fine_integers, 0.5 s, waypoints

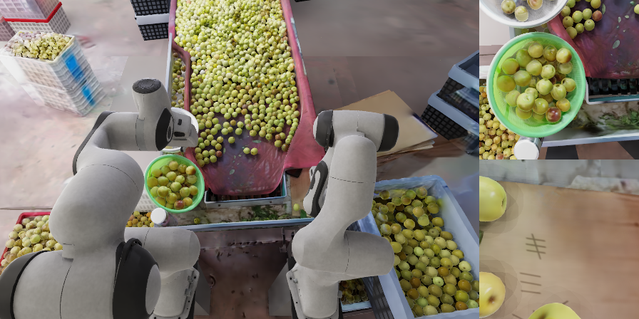R 380 -332 48, 14 1 -99, 99 5 14, 35. L 334 252 470, 3 1 -100, -1 -100 -1, 78. Camera -200 28 1242, 54 -1 -84, 1 -100 2
37980,-33160,4837,20950,22043,1663,3463,33427,25236,47003,-31330,199,-468,7800

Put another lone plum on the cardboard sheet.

38207,-33334,2959,20890,22003,1659,3261,33426,25235,47001,-31330,199,-467,7800
